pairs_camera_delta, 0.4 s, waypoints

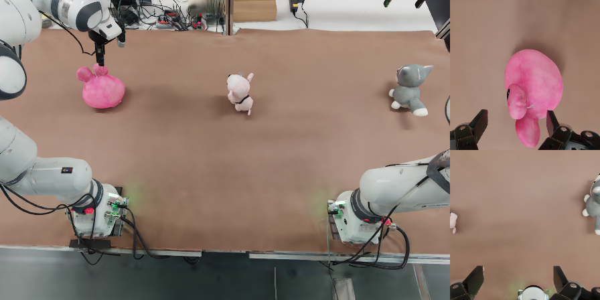R 519 -422 710, 0 46 89, 100 5 -2, 84. L -532 -396 1037, -36 41 84, 19 91 -36, 71. Camera 1036, -1 -39 -92

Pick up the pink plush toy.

L: position x=-5 y=-3 z=-3 rotation rx=+0.5 ry=+0.1 rz=+1.4 grip=+1
